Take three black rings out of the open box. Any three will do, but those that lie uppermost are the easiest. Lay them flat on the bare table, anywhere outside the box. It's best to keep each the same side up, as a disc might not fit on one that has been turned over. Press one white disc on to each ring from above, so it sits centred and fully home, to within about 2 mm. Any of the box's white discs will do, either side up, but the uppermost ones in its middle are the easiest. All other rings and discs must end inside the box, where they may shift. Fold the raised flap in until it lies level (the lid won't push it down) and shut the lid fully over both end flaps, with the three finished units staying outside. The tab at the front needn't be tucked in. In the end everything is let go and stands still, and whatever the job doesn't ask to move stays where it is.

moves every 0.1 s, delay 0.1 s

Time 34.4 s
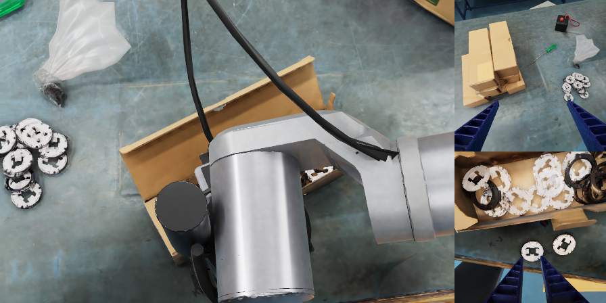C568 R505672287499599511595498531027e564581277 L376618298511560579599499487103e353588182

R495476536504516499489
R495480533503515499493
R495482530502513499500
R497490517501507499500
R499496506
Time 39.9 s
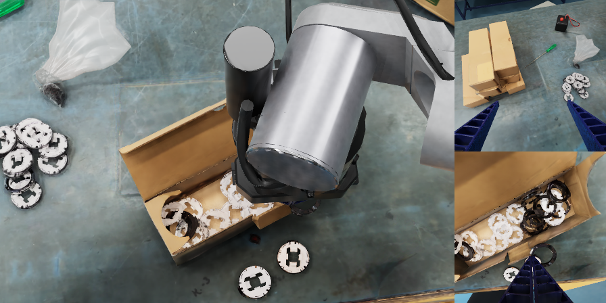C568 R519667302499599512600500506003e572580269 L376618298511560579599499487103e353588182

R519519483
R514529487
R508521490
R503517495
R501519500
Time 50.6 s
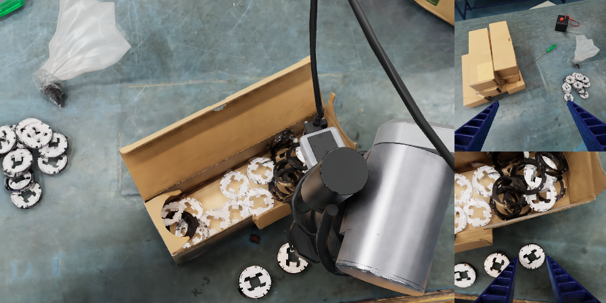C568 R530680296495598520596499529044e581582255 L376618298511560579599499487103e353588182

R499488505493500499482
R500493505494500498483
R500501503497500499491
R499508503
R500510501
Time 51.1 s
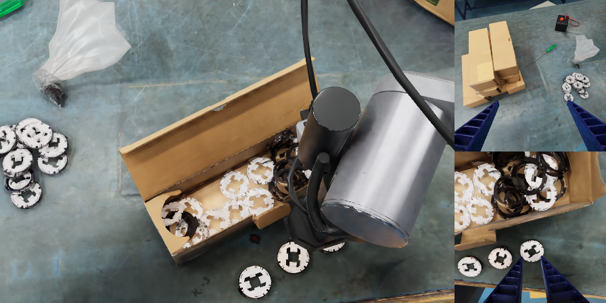C568 R529678297496599512596500529027e580582259 L376618298511560579599499487103e353588182

R500508500
R500505500
R500503500
hold
hold
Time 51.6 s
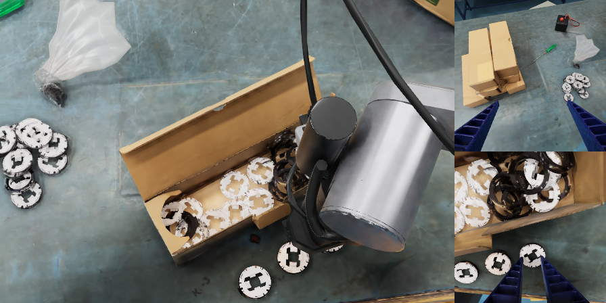C568 R529680297496599512596500529027e579583259 L376618298511560579599499487103e353588182

R500492502500498500500
R500482503500496500500
R501468512502495500500
R501461519502494501500
R504460531503493501473
R507462539503492501473
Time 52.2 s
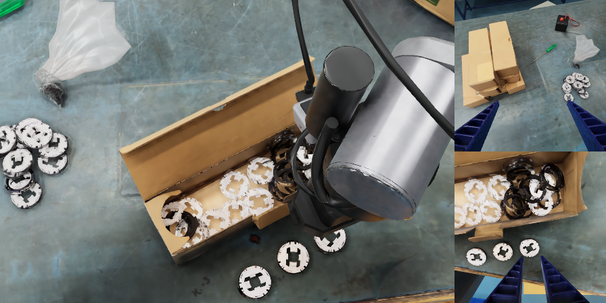C568 R530668301495599511592501539021e579580258 L376618298511560579599499487103e353588182

R507468537502493501487
R506474532502495501500
R503486518
R500495506
hold
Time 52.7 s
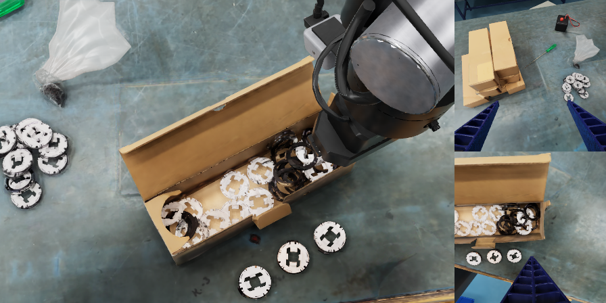C568 R533656315492599513588500547000e577579261 L376618298511560579599499487103e353588182

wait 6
R505501513
R511502526
R516505532
R517506532
R514505527
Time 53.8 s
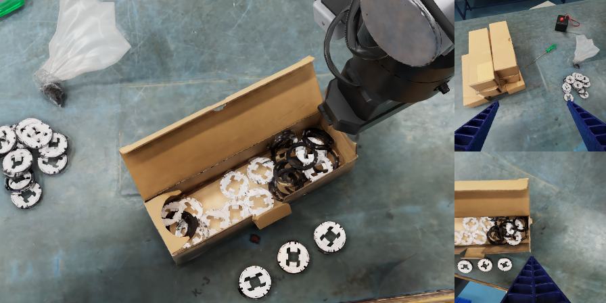C568 R538657327492599513587500549000e574580266 L376618298511560579599499487103e353588182

R504510526
R497515527
R489513515
R484508502
R480506493
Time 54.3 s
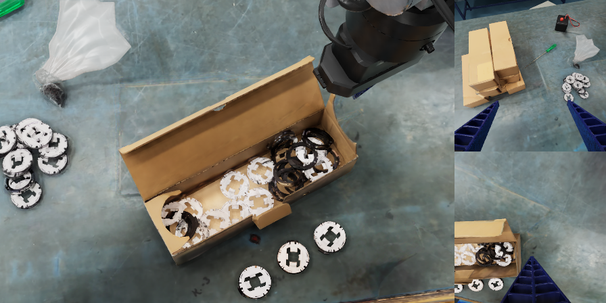C568 R534662335492599513588501547000e569583274 L376618298511560579599499487103e353588182

R481505490
R484507490
R486509492
R489512493
R491515494
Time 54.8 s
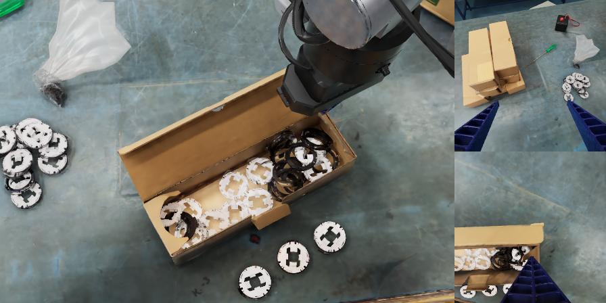C568 R526665331492599513588501547000e567583275 L376618298511560579599499487103e353588182

R496513496
R498510498
R500506499
R501505499
R501493499
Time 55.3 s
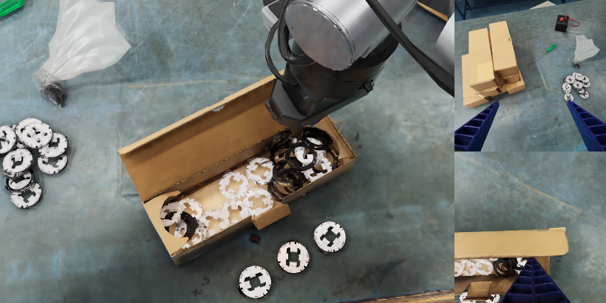C568 R524669330492599513588501548000e567583276 L376618298511560579599499487103e353588182

R500482499
R493470497
R487465495
R484466494
R484469493
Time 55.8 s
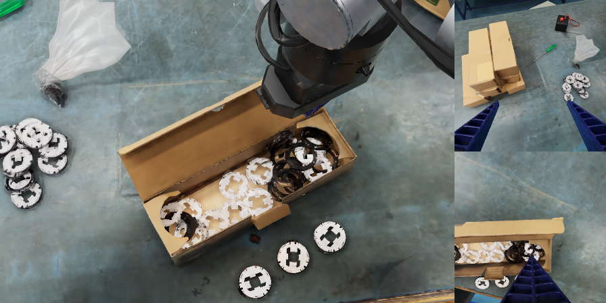C568 R520655328492599513588501547000e566580275 L376618298511560579599499487103e353588182

R491482496
R497495500
hold
hold
R489495501498500499530
R476489502497500498530
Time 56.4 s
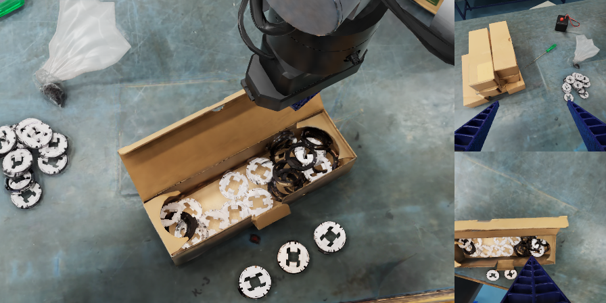C568 R516650327493599512588501548009e562577277 L376618298511560579599499487103e353588182

R468488508498500499521
R468491513499500499500
R471494512
R471501513
R471507515
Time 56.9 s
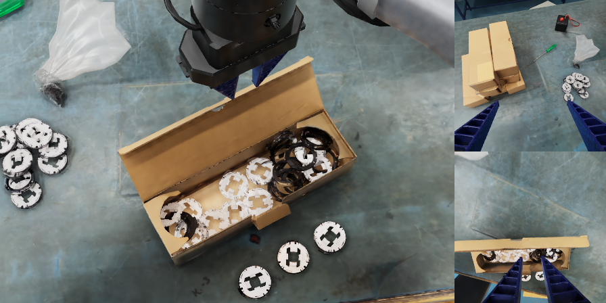C568 R500647332495599509588500548029e549577286 L376618298511560579599499487103e353588182

R474509515
R488520509
R497532503
R502523499
R502515496
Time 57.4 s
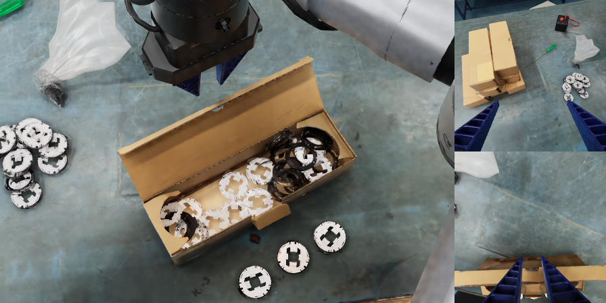C568 R493656335495599509588500548029e542580290 L376618298511560579599499487103e353588182

R503515496
R508507491
R509495488
R509487486
R508484485
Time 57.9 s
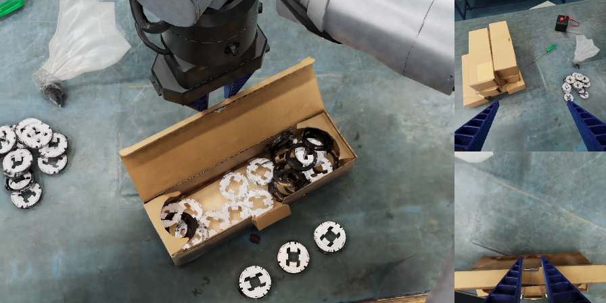C568 R495657330495599509588500548029e547580288 L376618298511560579599499487103e353588182

R510487483
R511492480
R514498475
R515502473
R514509473
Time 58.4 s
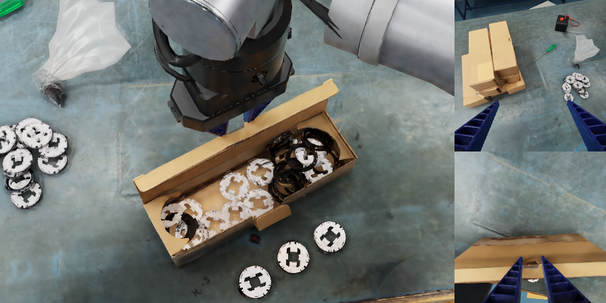C568 R502654319495599509588500547029e556578282 L376618298511560579599499487103e353588182

R514514474
R513522478
R511527481
R508526485
R507523490
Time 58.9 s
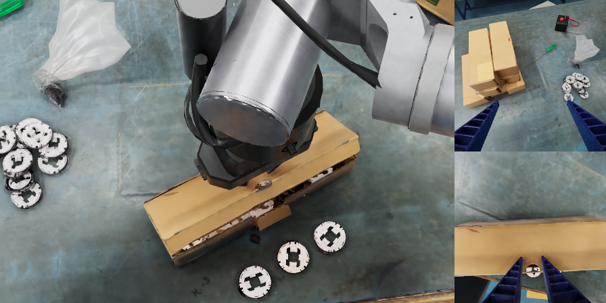C568 R506663310495599510588500548029e563579277 L376618298511560579599499487103e353588182

R504516495
R502510497
R501506500
R501505500
R500503500
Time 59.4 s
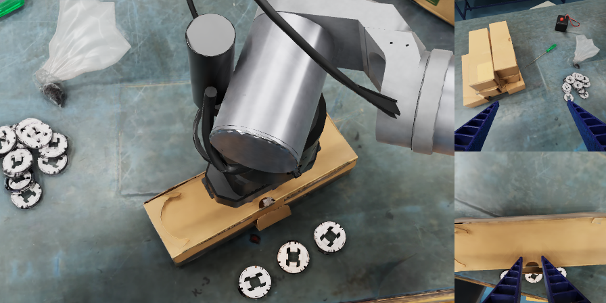C568 R508669308495599510588500548029e564581277 L376618298511560579599499487103e353588182

R500502500
R500492500500500500540
R500482500500500500540
R503469500502500501540
R507462498503500502540
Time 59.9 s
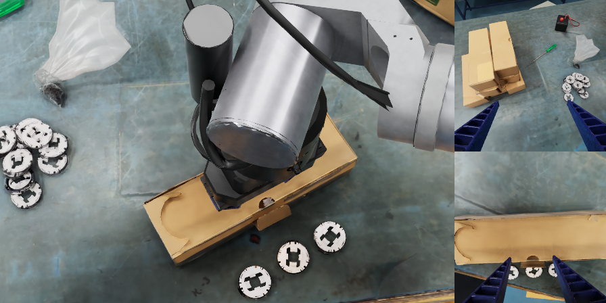C568 R508663307495599509588500548075e566579275 L376618298511560579599499487103e353588182

R511464494503500502529
R514469491503500501513
R509483494
R502495499
hold
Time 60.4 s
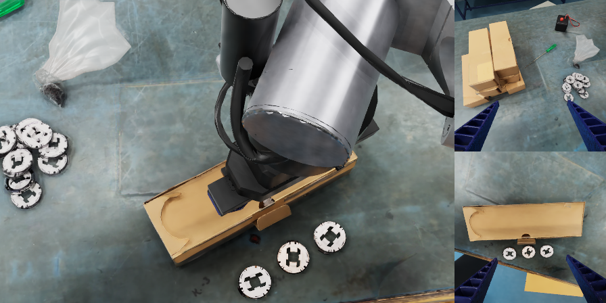C568 R513651304493599513588500548103e571575268 L376618298511560579599499487103e353588182

hold
hold
hold
hold
hold
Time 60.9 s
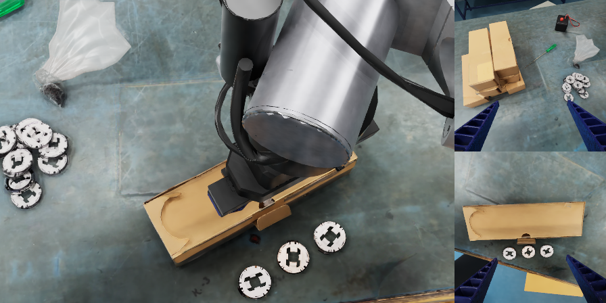C568 R513651304493599513588500548103e571575267 L376618298511560579599499487103e353588182

hold
hold
hold
hold
hold
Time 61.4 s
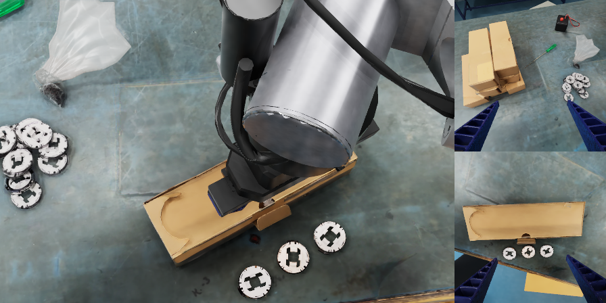C568 R513651304493599513588500548103e571575267 L376618298511560579599499487103e353588182

hold
hold
hold
hold
hold
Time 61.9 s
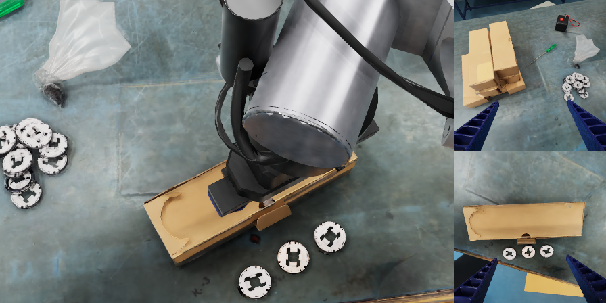C568 R513651304493599513588500548103e571575267 L376618298511560579599499487103e353588182

done
